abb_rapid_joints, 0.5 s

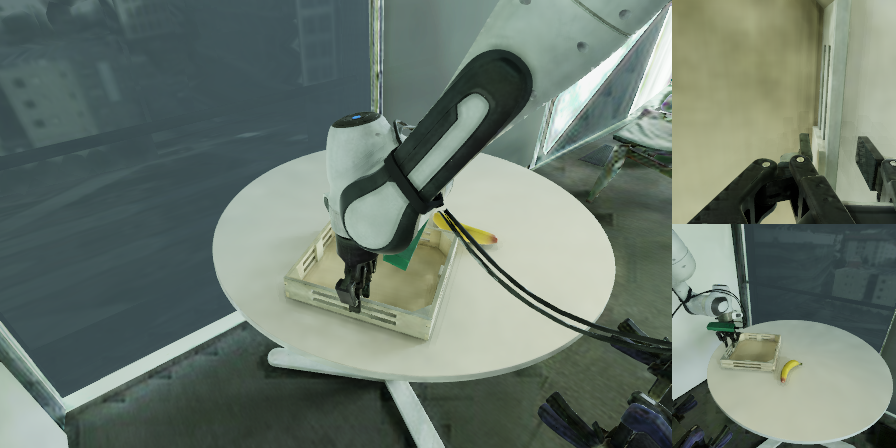R joints 20 44 1 -103 0 146 -7, 605 228 53, -1 0 -100, -49 87 1, 39. Camera 206 536 570, 69 -46 -56, -58 -81 -5
MoveAbsJ [20.1,44.0,0.7,-102.9,0.2,146.4,-7.0], vmax, fine, tool0;
g_MoveTo 39.0;

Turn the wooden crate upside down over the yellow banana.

MoveAbsJ [20.0,47.5,0.7,-99.6,0.0,146.8,-7.5], vmax, fine, tool0;
g_MoveTo 39.8;
